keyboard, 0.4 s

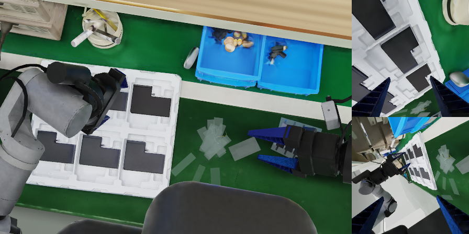R 157 965 93, -88 39 26, 30 89 -35, 103. L -132 1082 201, 23 95 21, 51 -30 81, 78. Camera 1137, 0 99 15, 100 0 0

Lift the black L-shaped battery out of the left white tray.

R> a21 r6 w1 k7 q1 j12 L> d27 f8 w5 k8 q11 j3 x1
